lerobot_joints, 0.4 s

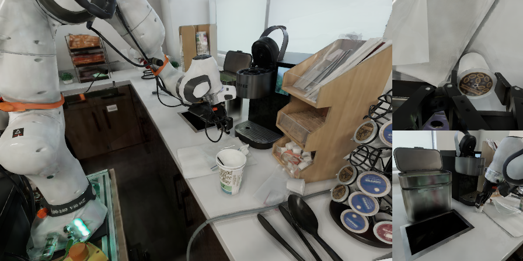R joints 4 15 4 -130 -3 162 1, 600 93 46, 28 5 -96, -17 99 0, 49. Camera 196 -546 480, 34 80 -49, 90 -43 -8
{"j1.pos": 4.2, "j2.pos": 15.0, "j3.pos": 4.3, "j4.pos": -130.2, "j5.pos": -3.2, "j6.pos": 161.8, "j7.pos": 0.8, "grip.pos": 56}

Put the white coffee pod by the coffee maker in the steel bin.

{"j1.pos": 4.7, "j2.pos": -1.2, "j3.pos": 5.2, "j4.pos": -131.6, "j5.pos": -0.5, "j6.pos": 146.8, "j7.pos": 0.2, "grip.pos": 11}
